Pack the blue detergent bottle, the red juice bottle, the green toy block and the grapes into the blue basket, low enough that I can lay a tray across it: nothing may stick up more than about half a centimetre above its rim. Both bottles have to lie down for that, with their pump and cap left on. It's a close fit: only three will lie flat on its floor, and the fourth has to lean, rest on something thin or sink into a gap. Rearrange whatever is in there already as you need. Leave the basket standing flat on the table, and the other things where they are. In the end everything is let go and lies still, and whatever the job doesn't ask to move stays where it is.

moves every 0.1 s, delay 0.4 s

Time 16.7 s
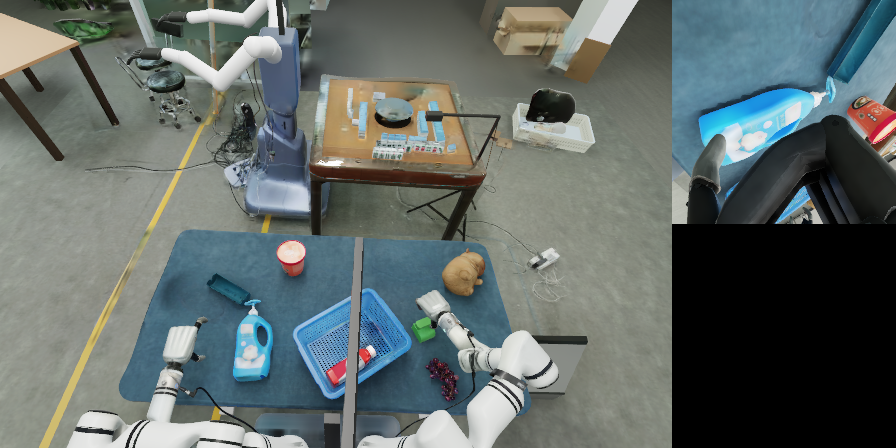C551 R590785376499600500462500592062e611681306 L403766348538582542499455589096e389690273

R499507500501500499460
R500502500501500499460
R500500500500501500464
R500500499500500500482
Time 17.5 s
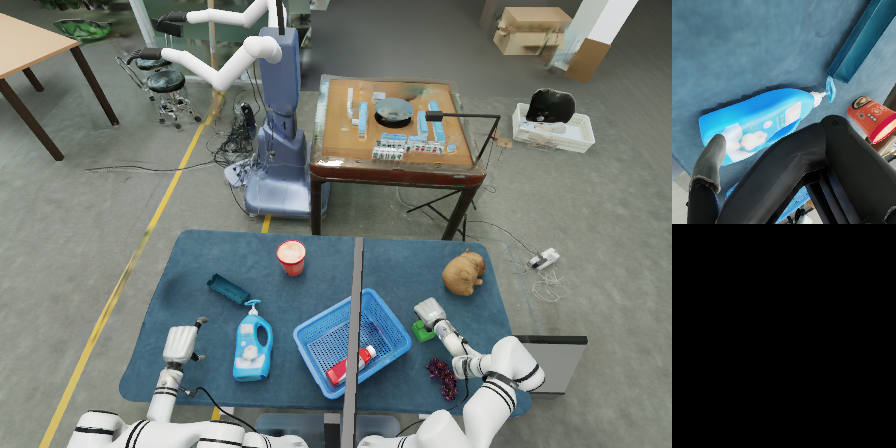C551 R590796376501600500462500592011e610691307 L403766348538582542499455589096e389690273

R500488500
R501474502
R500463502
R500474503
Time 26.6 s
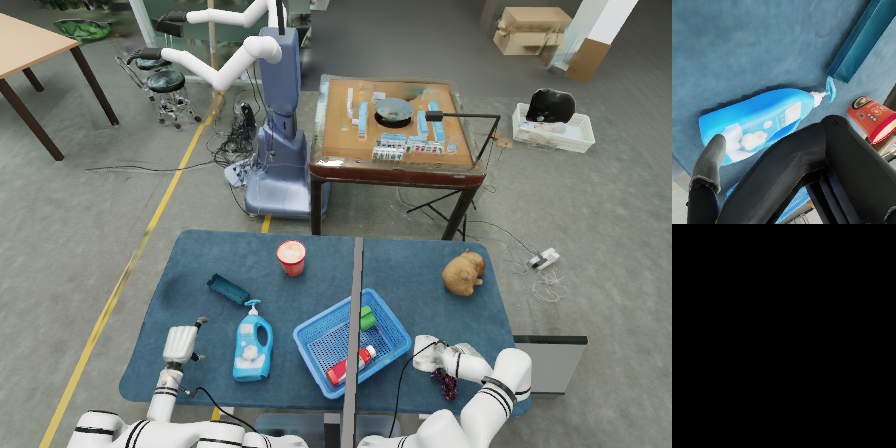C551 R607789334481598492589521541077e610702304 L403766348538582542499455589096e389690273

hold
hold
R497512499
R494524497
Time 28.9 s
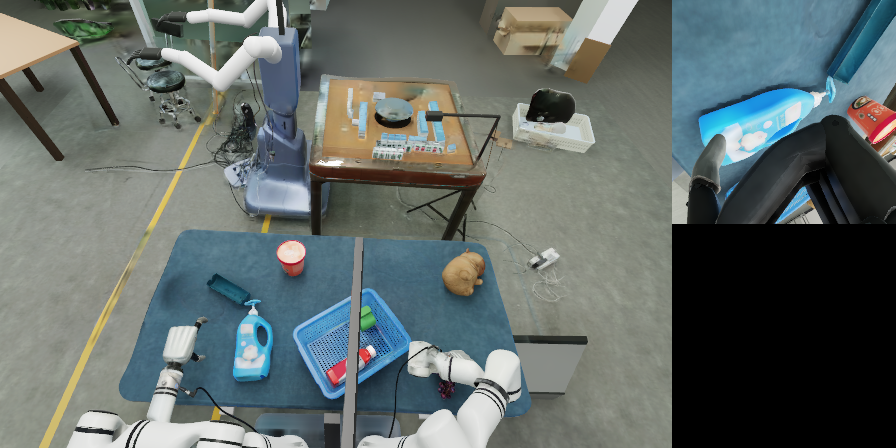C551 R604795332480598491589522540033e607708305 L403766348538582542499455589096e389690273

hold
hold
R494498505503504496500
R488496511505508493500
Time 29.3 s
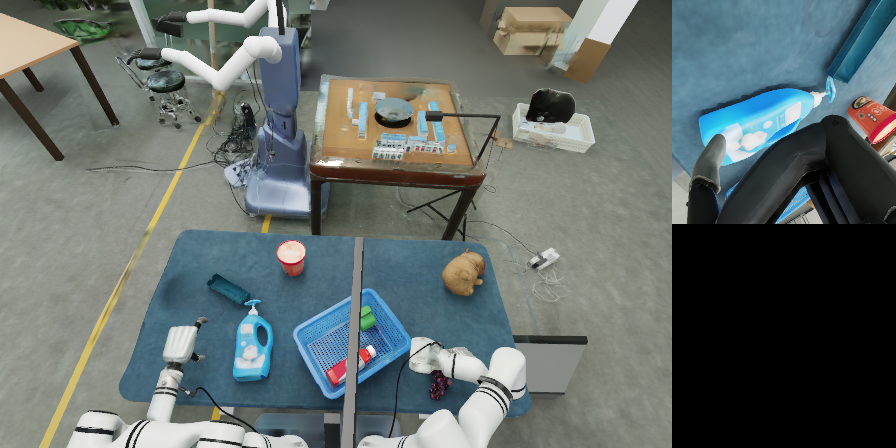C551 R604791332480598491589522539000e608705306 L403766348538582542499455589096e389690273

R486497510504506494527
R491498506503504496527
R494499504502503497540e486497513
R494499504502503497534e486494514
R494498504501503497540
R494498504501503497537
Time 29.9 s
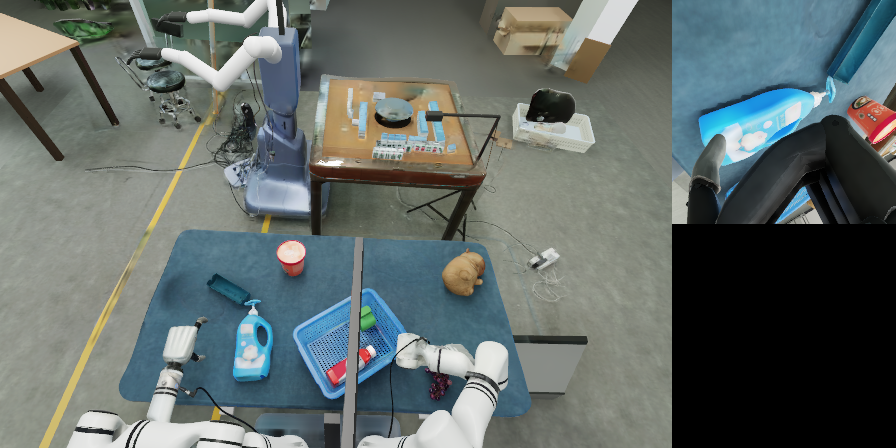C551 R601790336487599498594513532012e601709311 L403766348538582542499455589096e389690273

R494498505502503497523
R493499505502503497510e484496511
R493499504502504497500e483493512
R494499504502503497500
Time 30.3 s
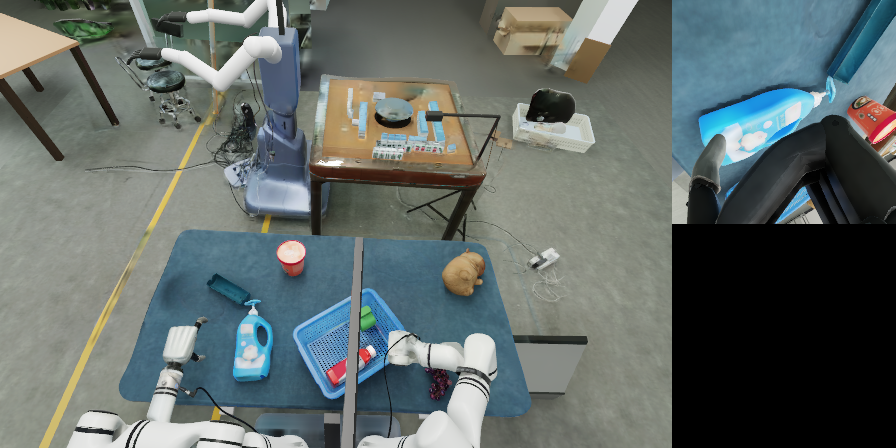C551 R599790337491600501596508528064e595708315 L403766348538582542499455589096e389690273

R494499504502503498500
R494499503502503497500
R496499502e489494507
R498500500e494492506
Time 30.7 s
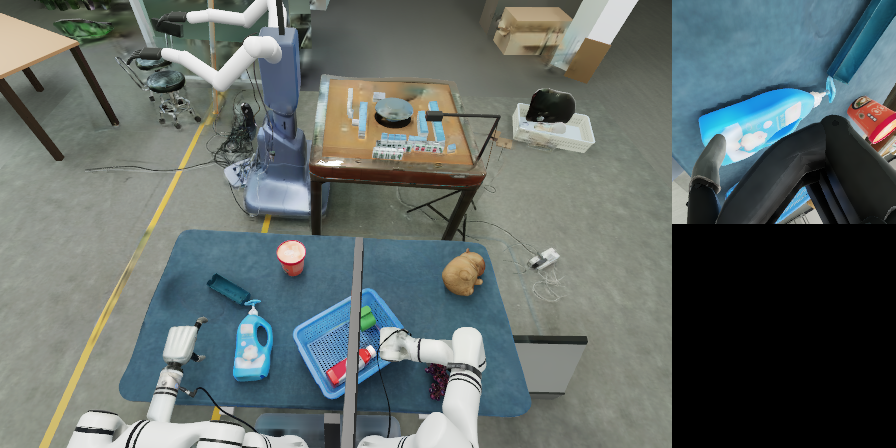C551 R597789340496600505597503523077e589708319 L403766348538582542499455589096e389690273

hold
hold
hold
R500512501
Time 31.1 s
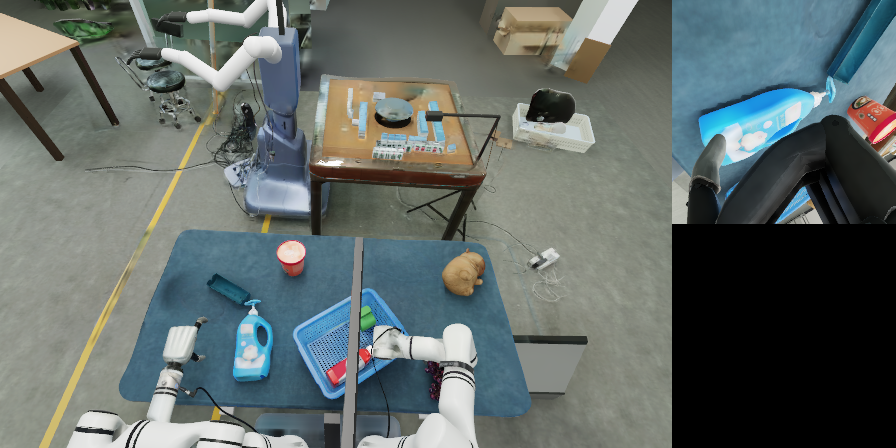C551 R595789341499600507598500520077e585708321 L403766348538582542499455589096e389690273

R500524501
R499529500499500501500
R500526499
R500520500e490507500
R499517499500501500500e490505501
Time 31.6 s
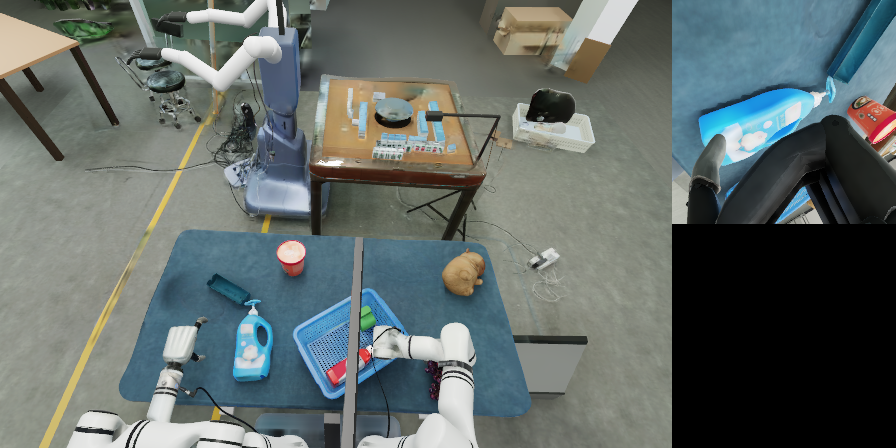C551 R595791341499600508598499519077e584708322 L403766348538582542499455589096e389690273

R499509500500501500460
R499503499499500500460
R500500500500499500460
R499500500500500500463
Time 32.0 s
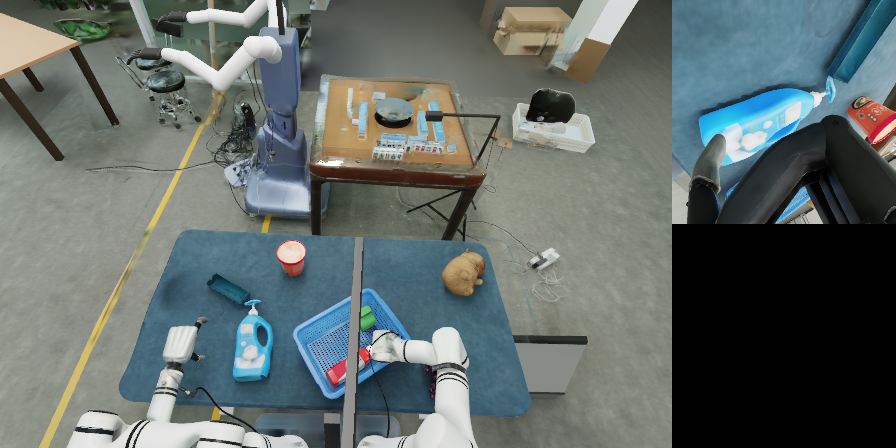C551 R596801341499600507598500519077e581713321 L403766348538582542499455589096e389690273

R500500500500500500466
R500500499500500500466
R499501499500500500466
R500494500
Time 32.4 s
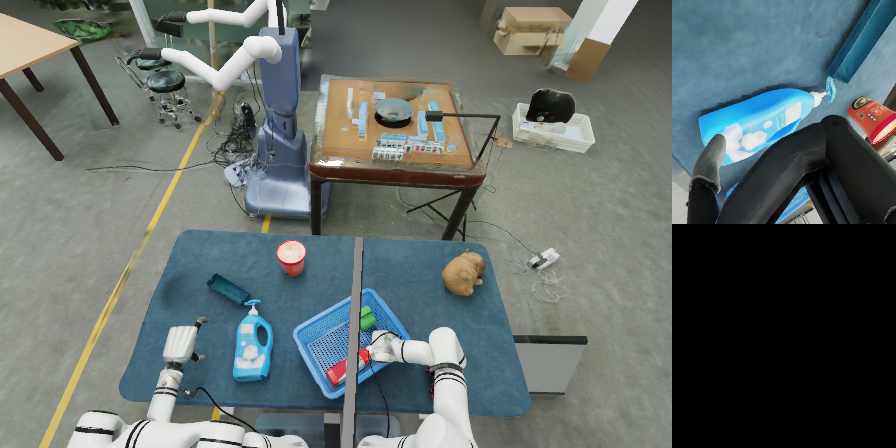C551 R595802341499600507598500518039e579714321 L403766348538582542499455589096e389690273

R500488500
R501474501
R500465500
R501476501
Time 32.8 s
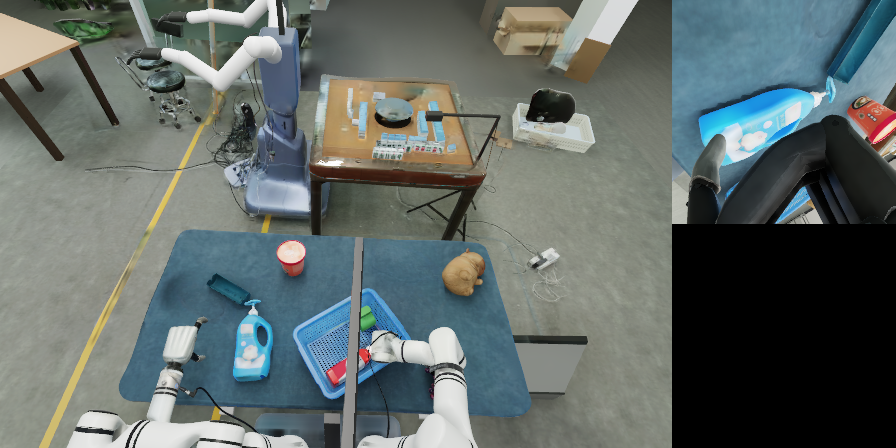C551 R595802341499600507598500518039e580713321 L403766348538582542499455589096e389690273

R501492501
hold
hold
hold
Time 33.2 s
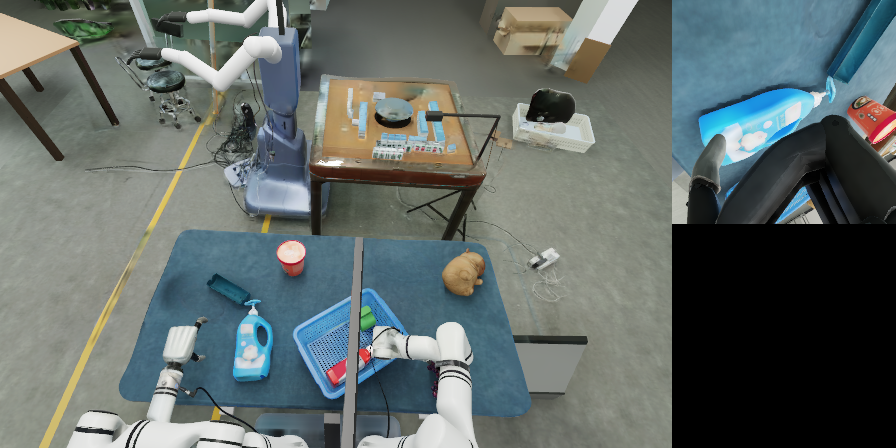C551 R595792341499600507598500518039e582708323 L403766348538582542499455589096e389690273

R493483507501497500490
R486467513503495500490
R477458521504494499490
R471459523504493499490e477466514
R469469523504494500490e471469513
R471479519502495500490
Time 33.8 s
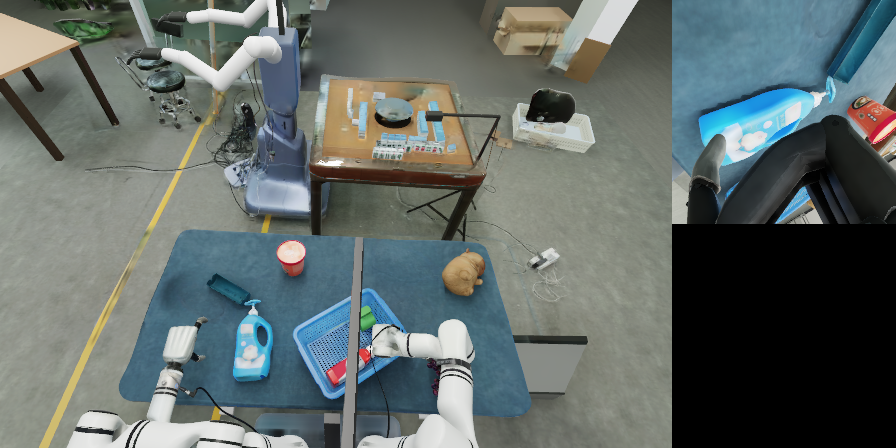C551 R593787343498600508598500521039e582704324 L403766348538582542499455589096e389690273

R472484517502496500490
R481490511
R480493511501498499490e475486503
R474494514501497499490e467485502
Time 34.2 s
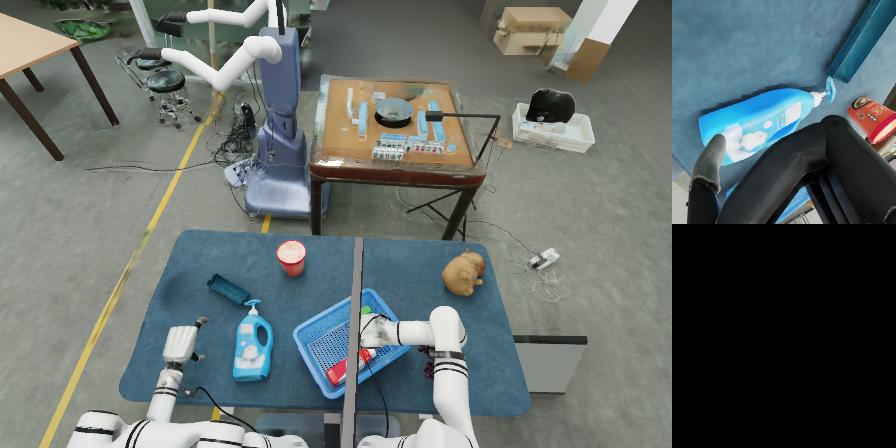C551 R582773352498599513596498529039e574693329 L403766348538582542499455589096e389690273

R467492518503495500490
R480495510502497500490
R479498510501497499490
R473499514502496499490e470498496
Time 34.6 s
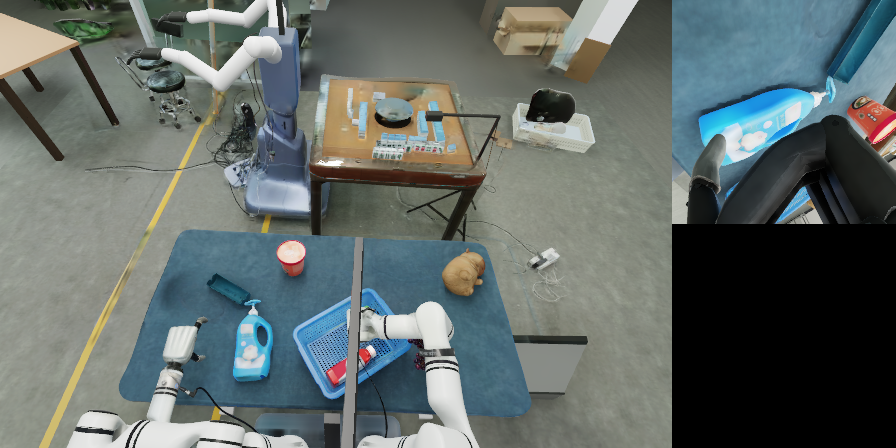C551 R573769358498599515595497532039e565689330 L403766348538582542499455589096e389690273

R466499518503495500490e465498494
R479499511502497500490
R479505509503496500490
R474511512504495499490
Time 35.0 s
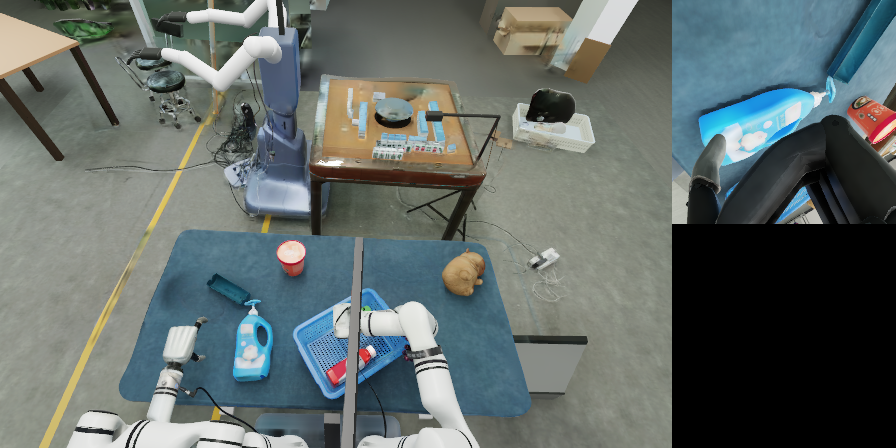C551 R563767363498599517593495537039e555688330 L403766348538582542499455589096e389690273

R467514514505493499490
R480508509503495499490
R489517503504495500490
R492527502506494500490
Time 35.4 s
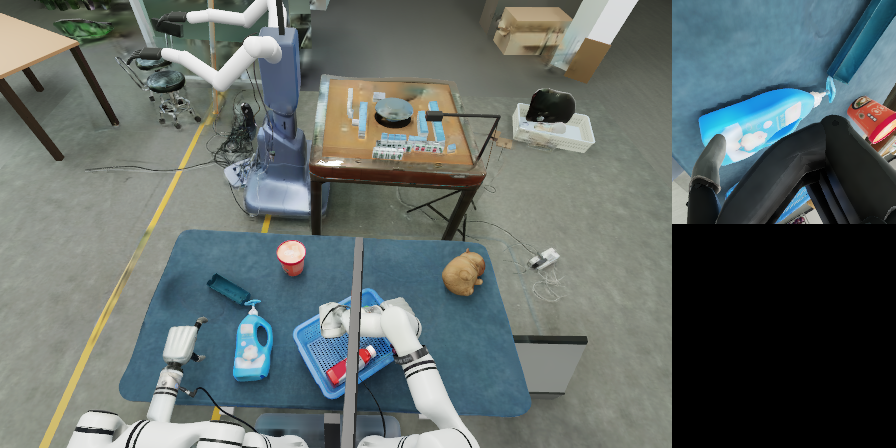C551 R553768369497598521591494542039e545688328 L403766348538582542499455589096e389690273

R490533499504492499490
R495519501503496499490
R499515500502498500490
R501516500503498500490
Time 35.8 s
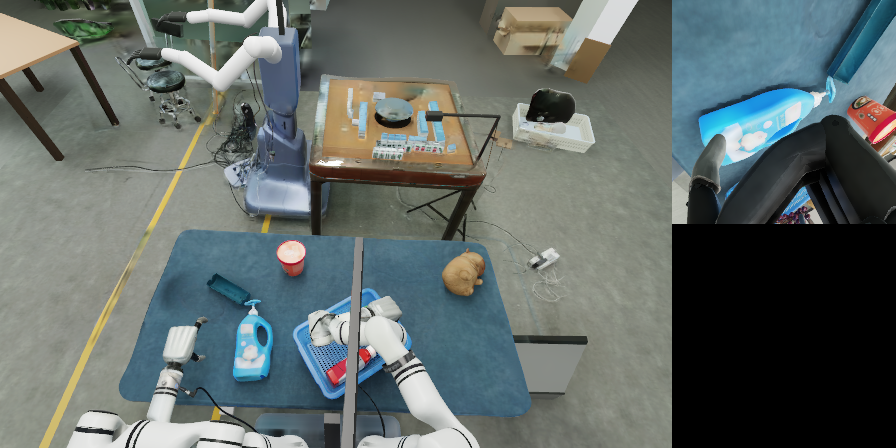C551 R545774372496596527587490548039e538694325 L403766348538582542499455589096e389690273

R500518498502497499490
R500515499
R500510500
R501508500501499500490
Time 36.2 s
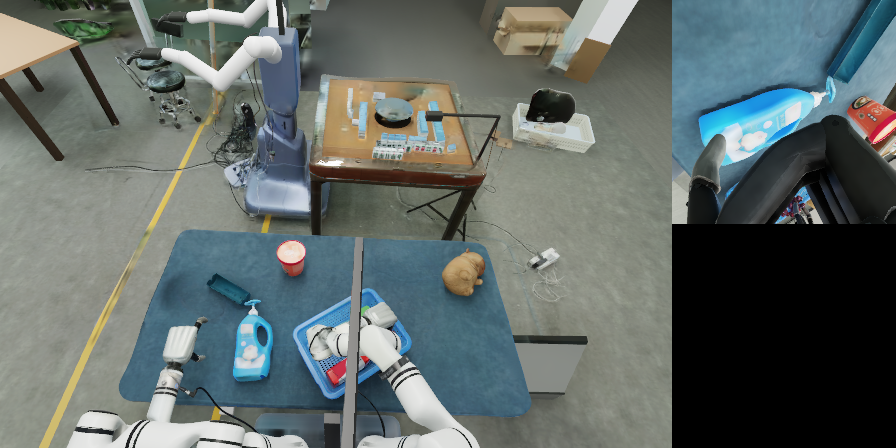C551 R543783372494595531584488553038e536701323 L403766348538582542499455589096e389690273

R501507500
R501508499
R501508500
R501508500
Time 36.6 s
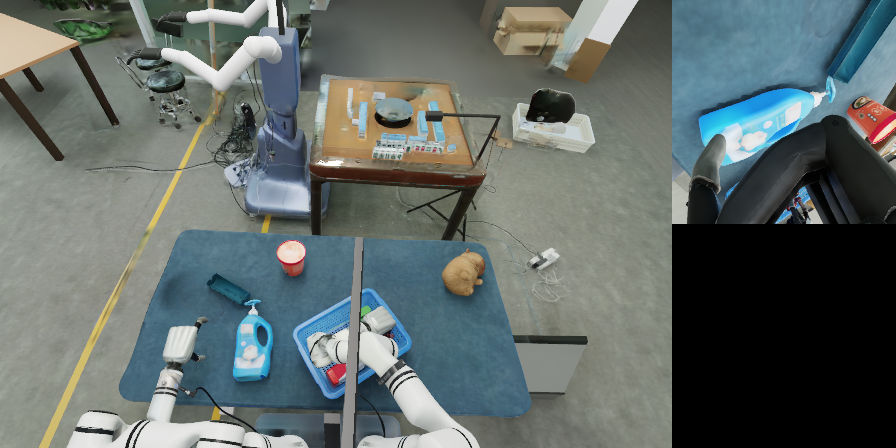C551 R543789372494594532583487554038e534706321 L403766348538582542499455589096e389690273

R501505501
R501502501501499500524
R501500501501499500524
R502500501500500499520e497497499
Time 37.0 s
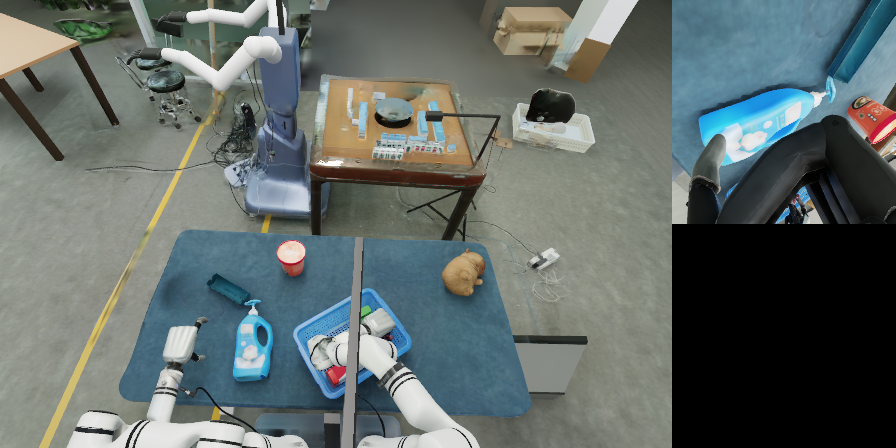C551 R543792371494594533583487555038e534708320 L403766348538582542499455589096e389690273

R501499501500500499506e496498499
hold
hold
hold
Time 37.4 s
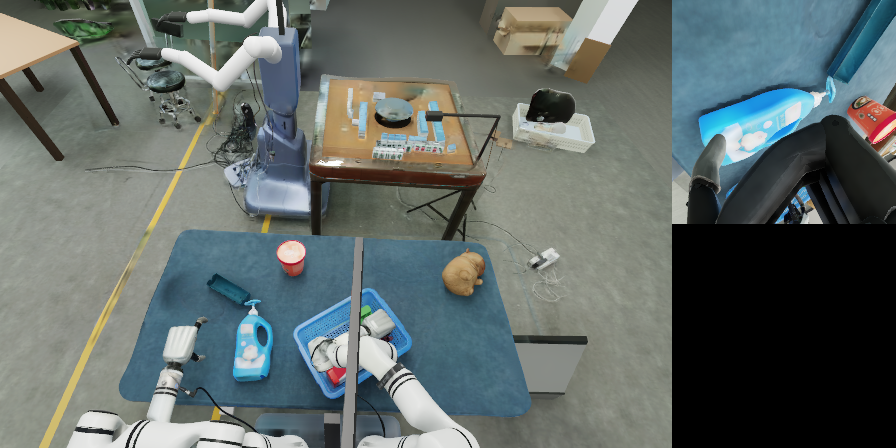C551 R543793371493594533582487555050e534709319 L403766348538582542499455589096e389690273

hold
hold
hold
hold
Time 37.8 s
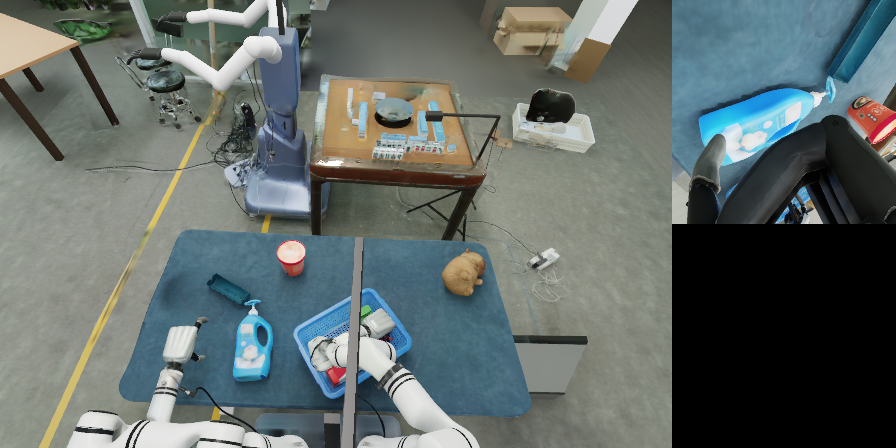C551 R543793372494594533582486555051e533709319 L403766348538582542499455589096e389690273

R502486495 L503501504499503504500
R504472490499499498500 L507502508498507507500
R505474493 L507501507498506506500
R510478492497498497507 L506501507498506507500
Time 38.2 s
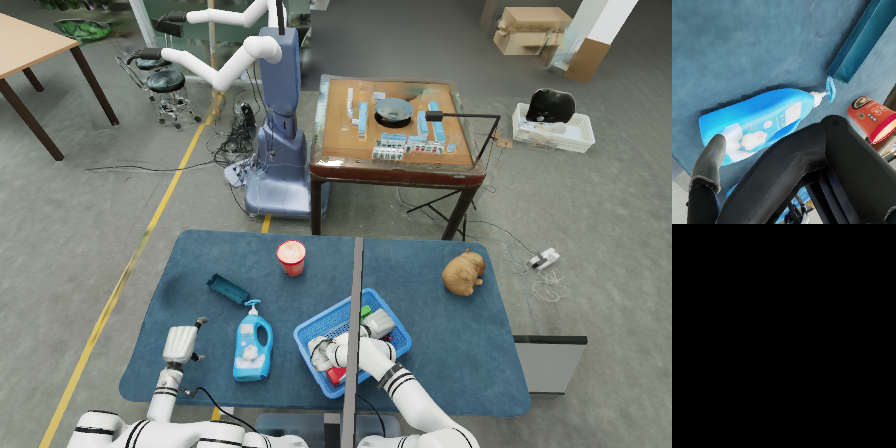C551 R543793371494594533582486555051e533708319 L403766348538582542499455589096e389690273

R518477487495496495507 L508502509497508508500
R523473487495495494505 L510502511497509509500
R529482494495494496512 L509503510497508509500
R535489502497493497512 L509503509497508508500
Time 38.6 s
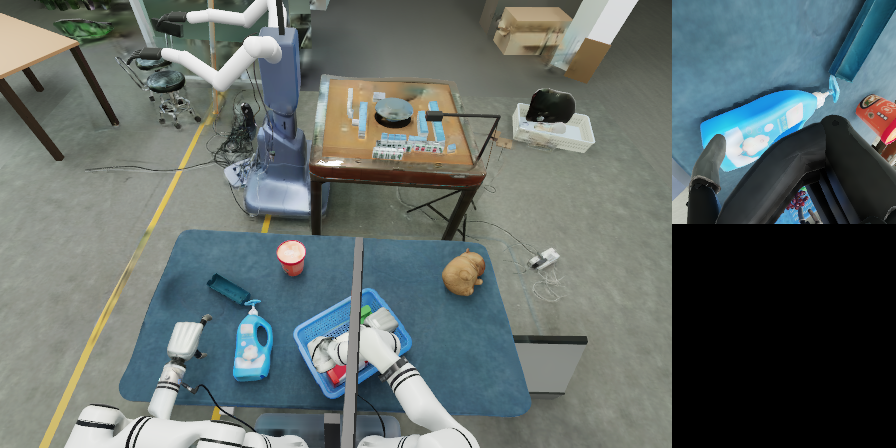C551 R545784368495595531581485557052e536701323 L405766351534586538509457590096e389688276

R538492505497493498508 L509503509497509509500
R524496503498496499500 L506502506498506506500
R524496504499495500506 L505502507498505506500
R529497505499492500506 L506504508498507508500
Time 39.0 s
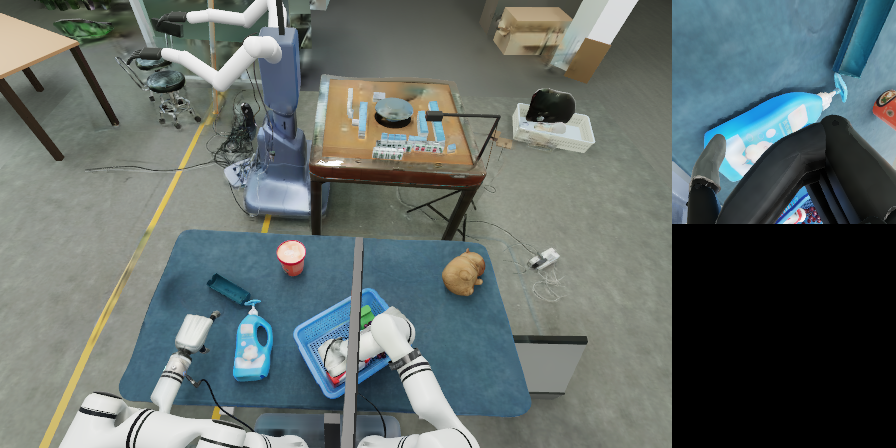C551 R554776364499597524575485565060e544692328 L409767354527591532524462589096e389685281

R539495506500492500505 L509504510498508508500
R524498504500495500500 L505503505498505506500
R524498503500495500500 L505503506498505506495
R529497504500492501500 L506505507497507508495
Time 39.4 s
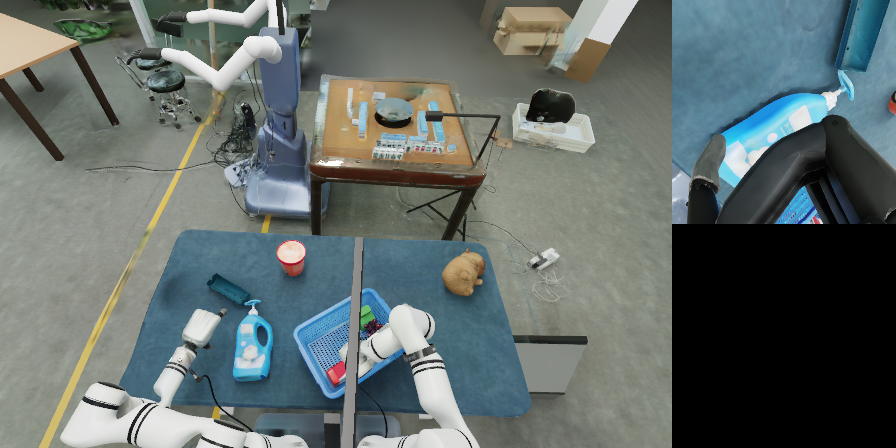C551 R565774366498598521568486571064e555687330 L411769357520594527536468587096e391683285

R540495504500492500500 L508505510497509509500
R524497503500495501500 L504503506498506506500
R523497503500494501500 L505504507498506507487
R529497504500492501500 L507507509497508510487
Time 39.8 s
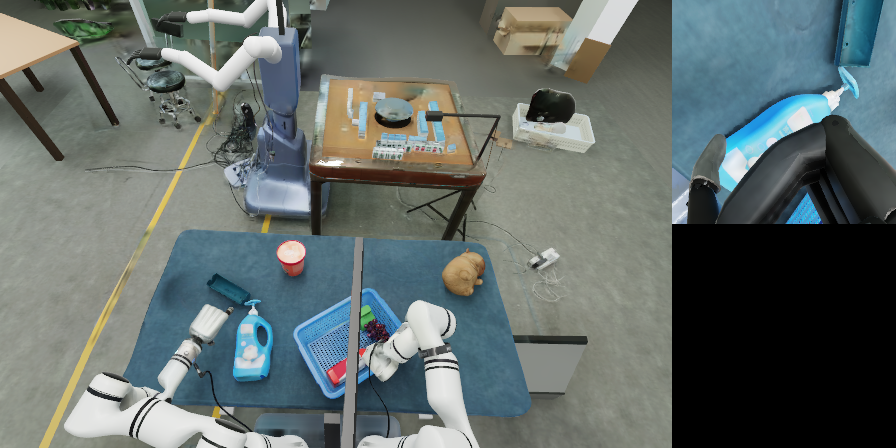C551 R575774367495598522563486577065e564683330 L414770360514596523545473585095e392681288

R531496502500494500500 L508505509498508509495
R514499500500497500500e518497494 L508506510497509510488
R502500500e509501497 L509509512496512512488
L512509514496513514483
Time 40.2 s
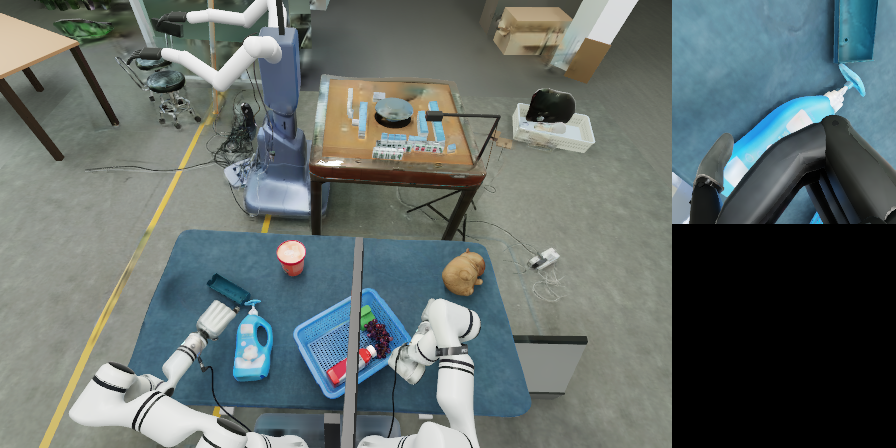C551 R588772369492597521554486583065e577678328 L417772363504598519557482580082e394679293

L512510513496513514488
L512510513496513514491
L511511514496513514500
L513512513495513514500
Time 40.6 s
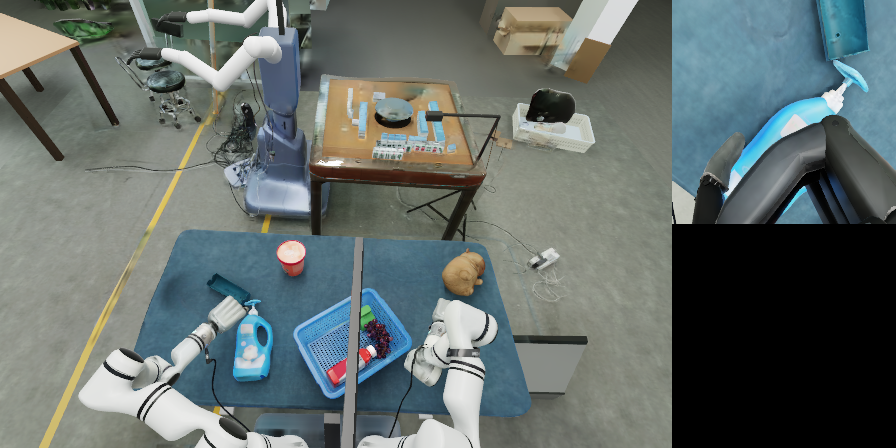C551 R594771369491597521551486585065e584676326 L421775368491598515570495572064e397676299

L513512513496513514500
L513512513496513513500
L512512512496512513500
L508507508497508509500
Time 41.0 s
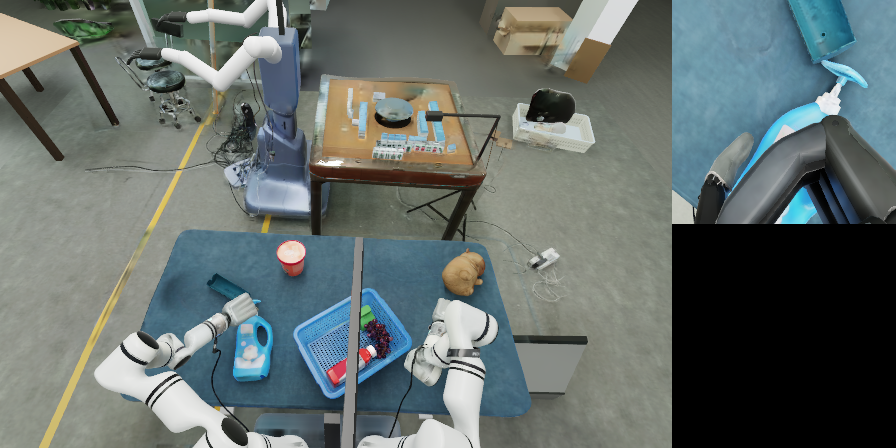C551 R594771369491597521551486585065e584676326 L425779373474596513580514558053e403674307

L507507506498506507500
L505508507498507508500
L507508507497508508500
L505505506498506506500
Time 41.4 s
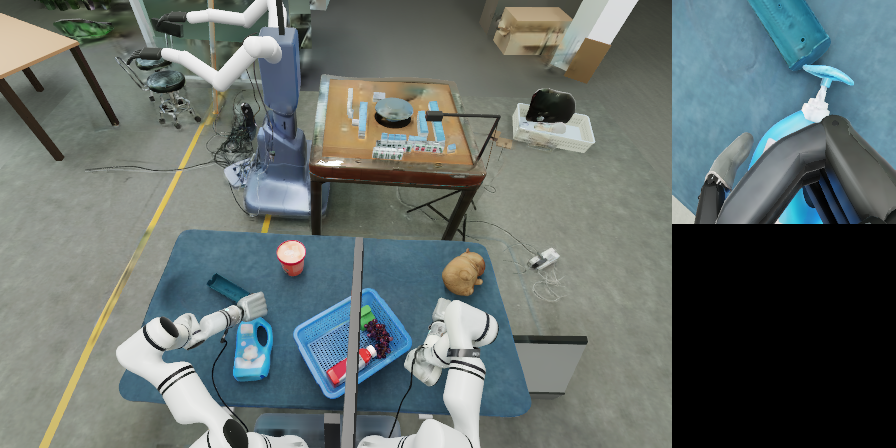C551 R594771369491597521551486585065e584676326 L430784378460590514585531543053e411674315

L504504504499505505500
L504505503499504505500
L504505504498504505500
L504505504498504505500
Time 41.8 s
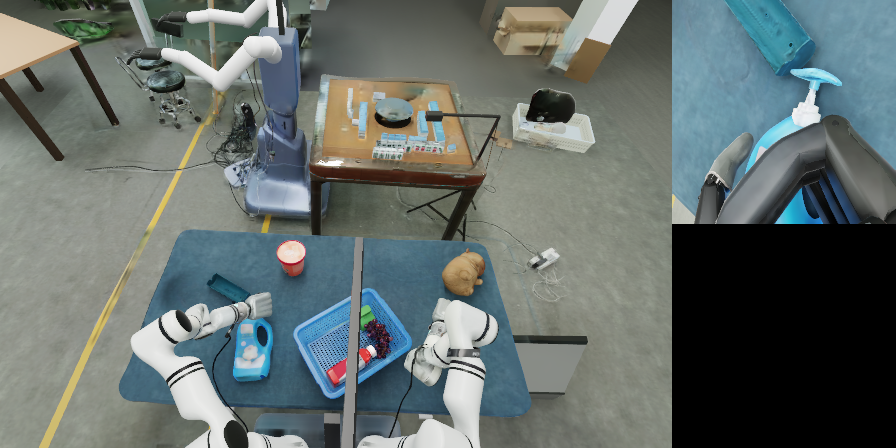C551 R594771369491597521551486585065e584676326 L432786381453587515585540535053e416674319

L503504504499505504500
L502503502499503502500
hold
hold
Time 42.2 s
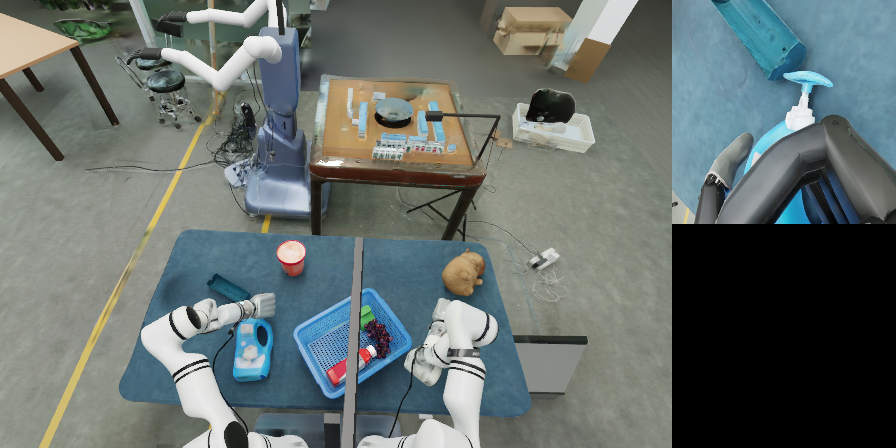C551 R594771369491597521551486585065e584676326 L434788382447584516583547529053e421675322

hold
hold
L497512501501500500500
L493523502502500500500
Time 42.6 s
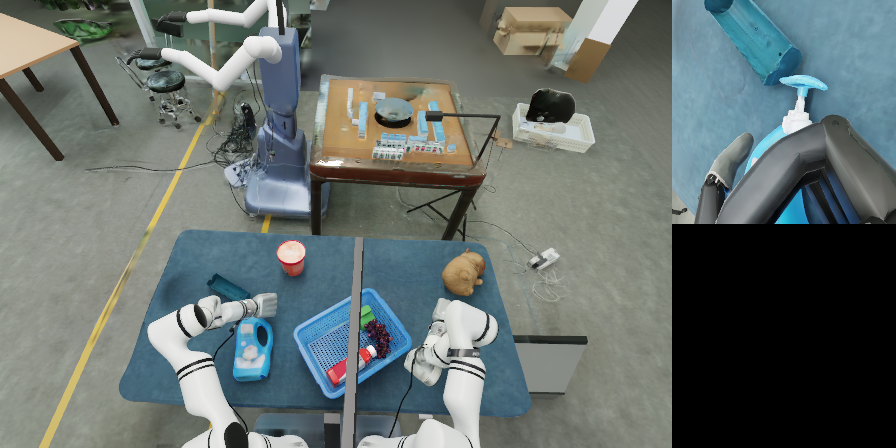C551 R594771369491597521551486585065e584676326 L434789383446582517583549526053e423676323

L491528499501500500500
L492526500
L494520501501501500500
L495517499
L497509499500500500460
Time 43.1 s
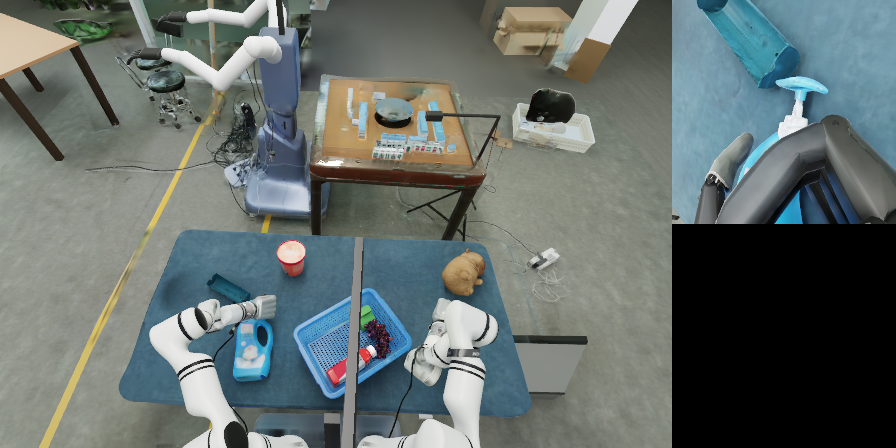C551 R594771369491597521551486585065e584676326 L432794384445582519583549526052e422681323

L499503499500500500460
L500500500500500500469
L500500500500500500472
L500500500500500500472
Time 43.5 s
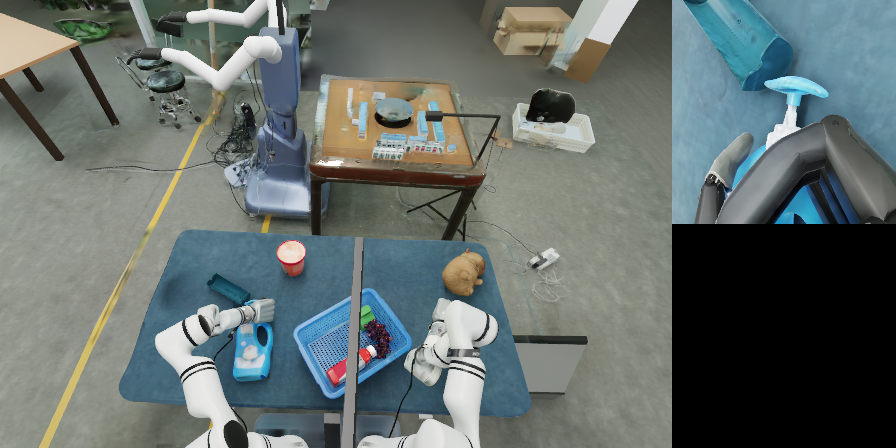C551 R594771369491597521551486585065e584676326 L430801385446581521583549526052e422689323

L500500500500500500472
L500494500
L500488500
L499474502
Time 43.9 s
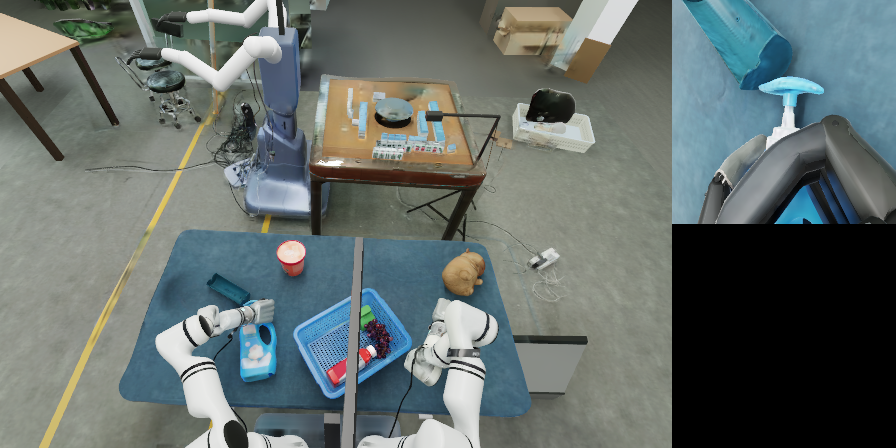C551 R594771369491597521551486585065e584676326 L430802385445581521583549526032e422689323

L499463503
L499474504
L498490502
hold
